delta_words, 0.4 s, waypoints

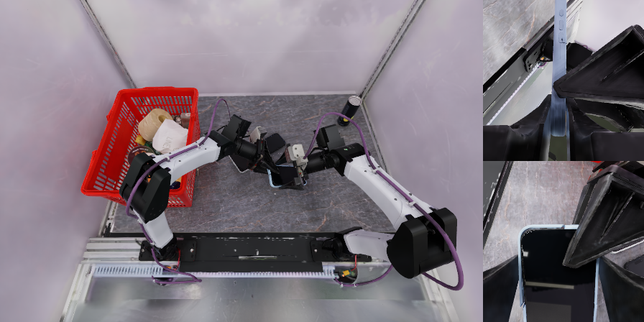R 106 666 320, -92 38 -8, -15 -15 98, 77. L 93 668 340, 87 47 -16, 48 -87 9, 10. Camera 851, -2 87 49, 100 3 0

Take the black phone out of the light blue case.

R left 4 away 11 tipaway 11 cw 5 tipleft 1 close 9 L right 1 up 10 away 7 ccw 2 tipright 1 close 10
